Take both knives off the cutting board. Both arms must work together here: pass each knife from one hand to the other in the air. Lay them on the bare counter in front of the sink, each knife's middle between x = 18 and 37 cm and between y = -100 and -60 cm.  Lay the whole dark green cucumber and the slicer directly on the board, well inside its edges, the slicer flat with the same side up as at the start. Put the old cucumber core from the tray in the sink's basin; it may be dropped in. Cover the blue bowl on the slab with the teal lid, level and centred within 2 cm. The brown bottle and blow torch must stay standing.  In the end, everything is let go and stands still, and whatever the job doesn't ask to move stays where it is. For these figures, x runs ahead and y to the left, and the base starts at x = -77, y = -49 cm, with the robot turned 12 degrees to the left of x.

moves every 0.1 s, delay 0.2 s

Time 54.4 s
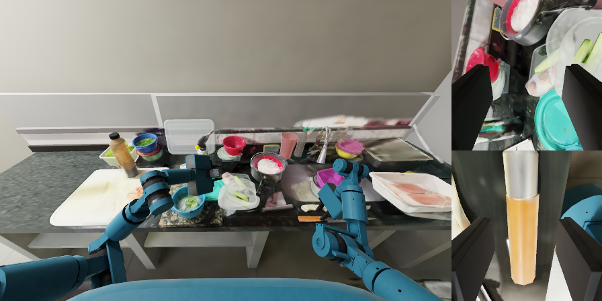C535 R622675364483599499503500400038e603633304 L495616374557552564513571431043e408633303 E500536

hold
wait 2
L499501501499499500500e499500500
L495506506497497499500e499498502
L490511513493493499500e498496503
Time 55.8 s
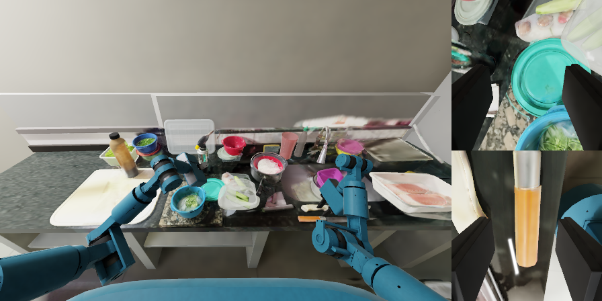C535 R623672364483599500503500400038e603631306 L474634392531573560554539425043e407627309 E500536

L452523516482468494500e498484512
L453521511482467494500e499483512
L454520506482466494500e498483512
L457518501483467495500e498483511
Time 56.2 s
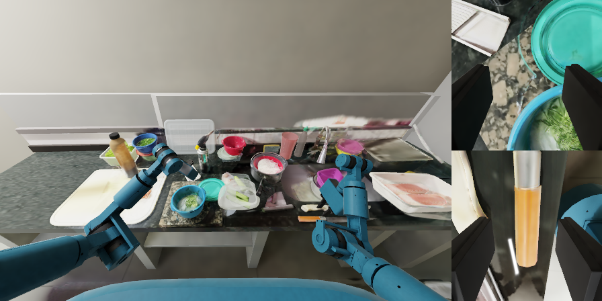C535 R623672364483599500503500400038e603631306 L453645400512587547588513454043e405620314 E500536

L461514498485468495500e498484510
L466512494485469496500e498485509
L471510491486472496500e499485508
L475508489488474497500e498488507
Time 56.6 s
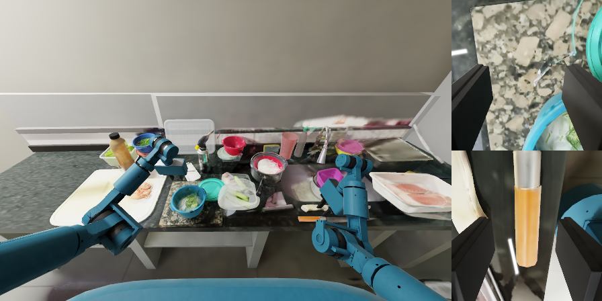C535 R623672364483599500503500400038e603631306 L435654399501596526600499502043e404614318 E500536

L480506489489477498500e499488506
L485504490490481498500e500489505
L489502491492485498500e499492504
L492501493495489499500e499495502
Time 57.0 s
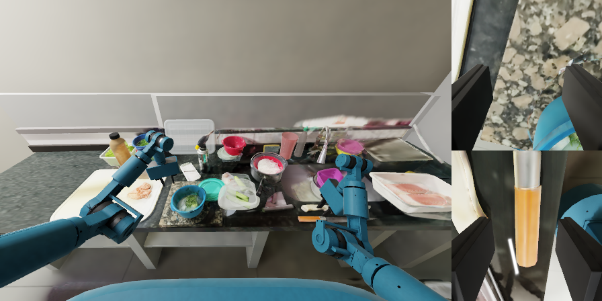C535 R623672364483599500503500400038e603631306 L424657394499600508591498540043e404608321 E500536

L495500496497494500500e499497501
Le500498501
hold
hold
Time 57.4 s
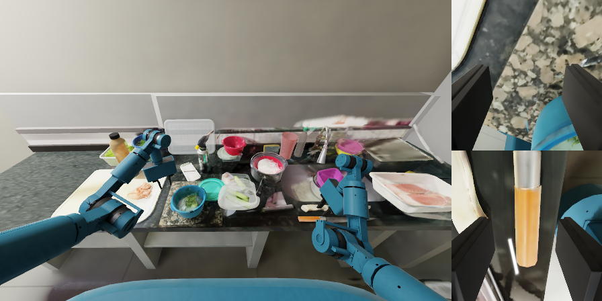C535 R623672364483599500503500400038e603631306 L422658391500600500585500553043e404606322 E500536

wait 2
R497498503501498501500e500499501
R490492510503493500500e499496503
R479486519505486498500e496493506
R468480527508479497500e493490508
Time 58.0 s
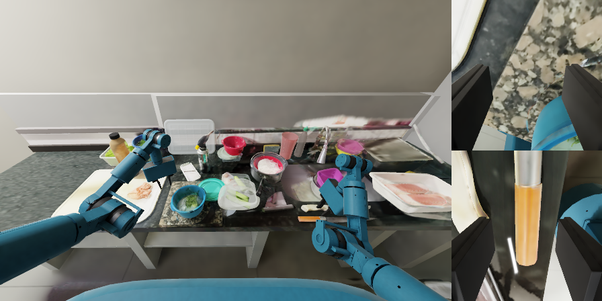C535 R621671365483599500505501400038e603631307 L422658391500600500585500553043e404606323 E500536

R457474532509474496500e491488510
R446471533510470495500e489485512
R437469530511465495500e486484513
R429468525510462494500e484481513
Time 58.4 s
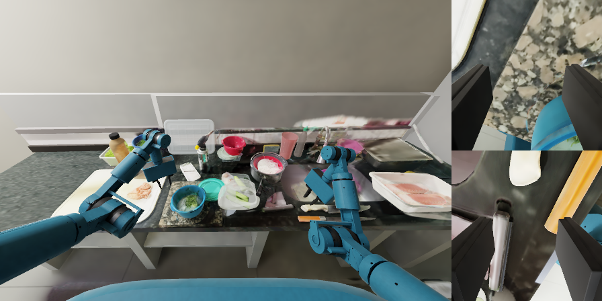C535 R605662377486599507540512409038e600626310 L422658391500600500585500553043e404606323 E500536

R424470519509461493500e483479513
R421474511509461492500e482479512
R422478502508461491500e481480511
R425484493505462491500e480479510
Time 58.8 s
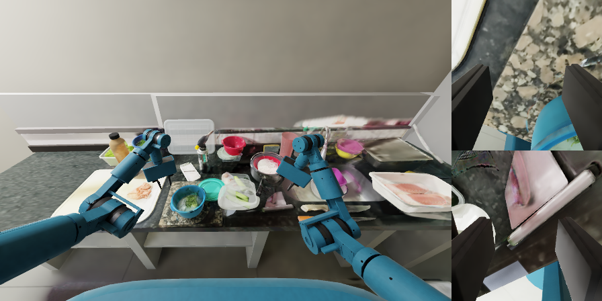C535 R573649386489598515584517449038e593619316 L422658391500600500585500553043e404606323 E500536

R431489488504464491500e481479509
R440494484503467491500e482481507
R449498481502471491500e483483505
R459501481501476492500e485486504
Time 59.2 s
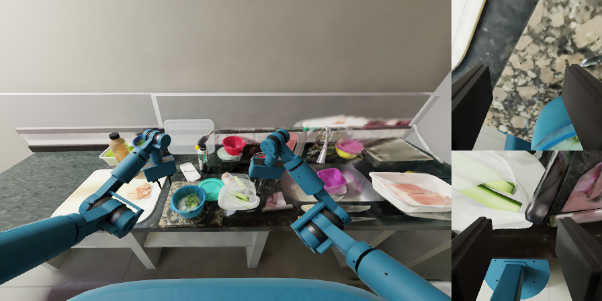C535 R541643382492598517600507505038e585610319 L422658391500600500585500553043e404606323 E500536

R469503484501481493500e488489503
R479503488500486495500e491492502
R489501492500492497500e495495501
R496500498e498498500
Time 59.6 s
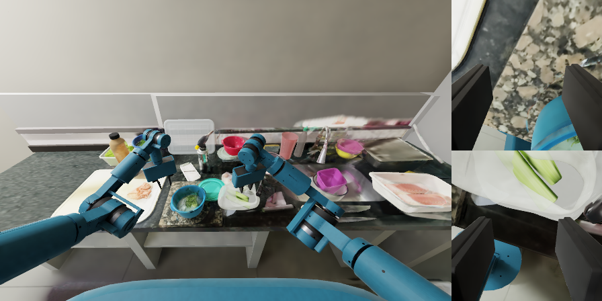C535 R525644374497599516592496539038e579605321 L422658391500600500585500553043e404606323 E500536

hold
hold
hold
hold
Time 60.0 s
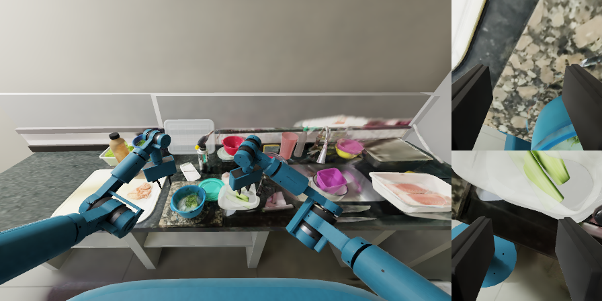C535 R523645373498599516590495543038e578604321 L422658391500600500585500553043e404606323 E500536

B505500500
B510499500
B515499501
B518498500
B519498500
B519497500
B519497500
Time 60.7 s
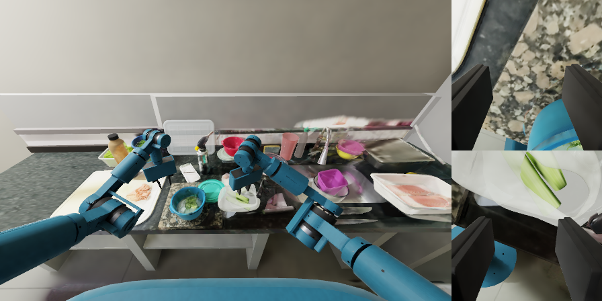C534 R525642373498599516590495543038e579601321 L423655392500600500585500552043e405603324 E500536

B519497500
B519497501
B519497500
B519497500
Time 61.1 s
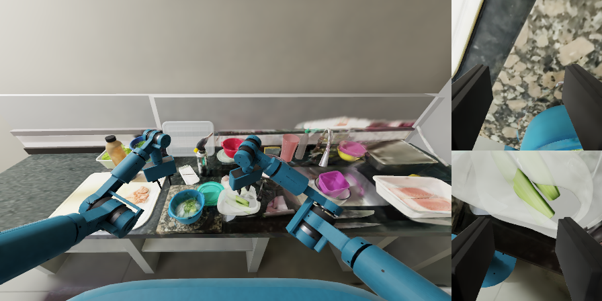C535 R522647373498599516590495543038e576606321 L421660392500600500585500552043e402608324 E500536

B519497500
B519497500
B519497500
B519497500
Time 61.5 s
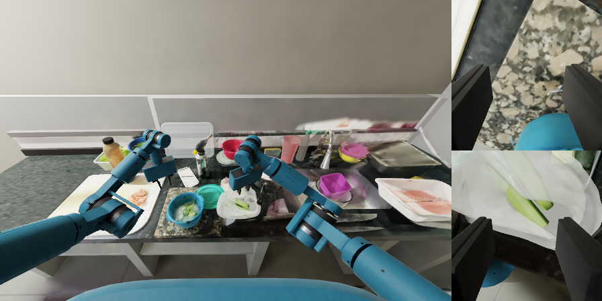C536 R522648371498599516590495543038e577607319 L421661390500600500585500552043e403609321 E500536

B519497500
B519497501
B519496500
B519496500
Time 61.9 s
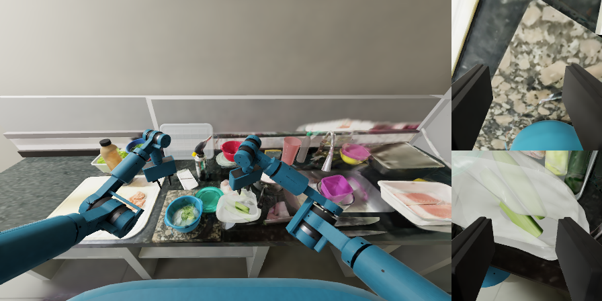C535 R522645372498599516590495543038e577604320 L421659391500600500585500553043e403607322 E500536

B519496500
B519497501
B519497500
B519497500
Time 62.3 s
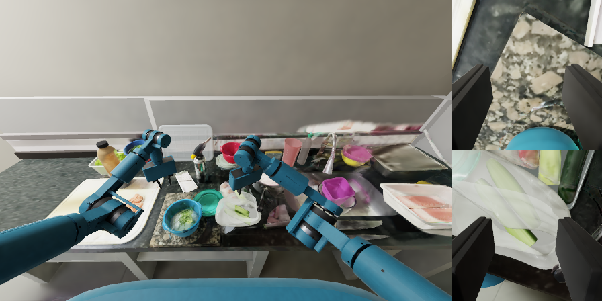C535 R521646372498599516590495543038e576605320 L420659392500600500585500552043e402607323 E500536

B519497500
B519497500
B519497500
B519497501
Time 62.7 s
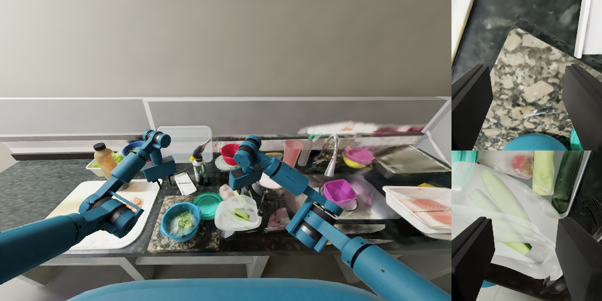C536 R523647371498599516590495543038e577606319 L422660391500600500585500552043e403608322 E500536

B519497500
B519497500
B519497501
B519497500
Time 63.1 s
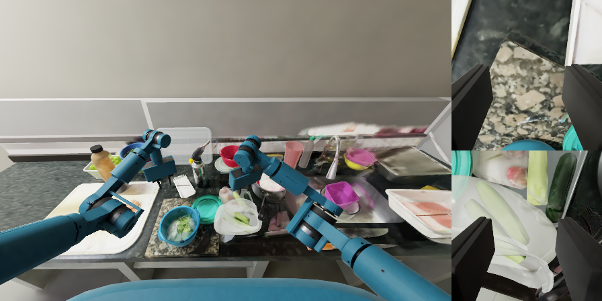C536 R524647370498599516590495543038e579606318 L423661390500600500585500552043e405609321 E500536

B519497500
B519497500
B519497500
B519497500
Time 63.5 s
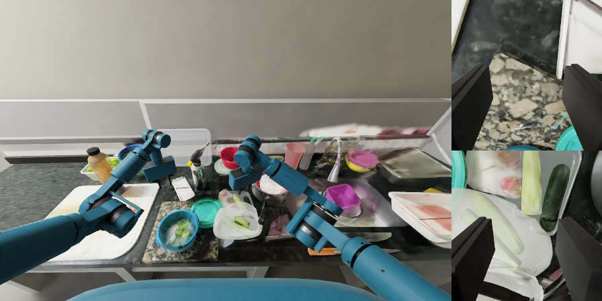C535 R518644372498599516590495543038e573603320 L417658390500600500585500553043e399606321 E500536

B519497501
B519496500
B519496500
B519497501
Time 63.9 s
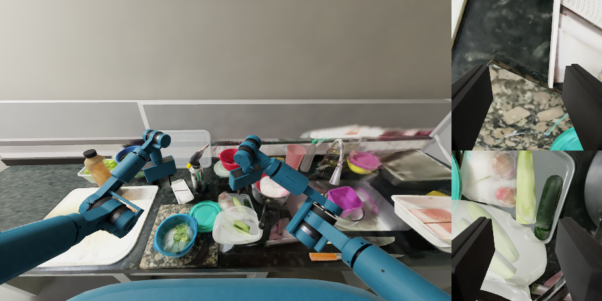C536 R525645375498599516590495543038e580604323 L424658394500600500585500553043e406606325 E500536

B519497500
B519497500
B519497500
B519497501
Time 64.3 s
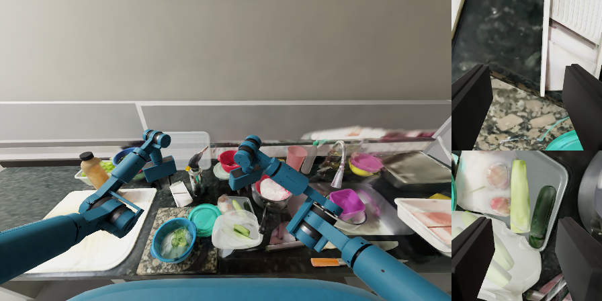C535 R527647373498599516590495544038e582606322 L426660391500600500585500553043e408608322 E500536

B519497500
B519497500
B519497500
B514497500
